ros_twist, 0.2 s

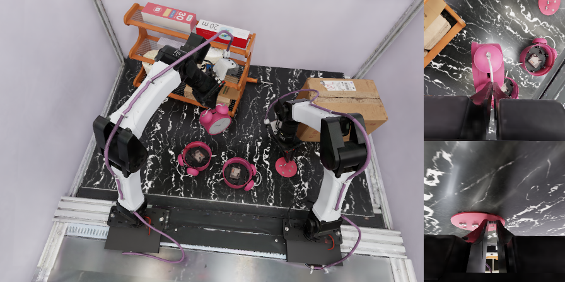R 276 -247 15, -19 -11 -98, 50 -86 0, 9. L 351 65 242, 16 -59 -79, -86 -48 19, 3. Camera -114 46 882, 45 2 -89, 7 -100 1

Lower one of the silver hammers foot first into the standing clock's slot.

right_twist: {linear: {x: 0.000, y: 0.000, z: 0.000}, angular: {x: 0.00, y: 0.00, z: 0.00}}
right_gripper: {position: 0.002}
left_twist: {linear: {x: -0.012, y: -0.101, z: -0.096}, angular: {x: 0.10, y: 0.36, z: 0.09}}
left_gripper: {position: 0.000}
